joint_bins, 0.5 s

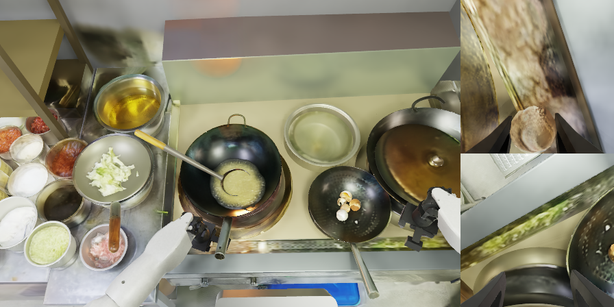R joints -68 -85 88 104 21 38 70, 454 -502 207, -5 -5 -100, 49 87 -7, 57. L joints 19 42 -45 -98 -34 14 76, 467 167 20, -2 -21 -98, -93 36 -6, 39. Camera 73 54 1372, 50 2 -87, 0 -100 -2

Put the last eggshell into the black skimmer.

128 128 128 128 128 128 128 163 126 139 135 127 136 119 128 102
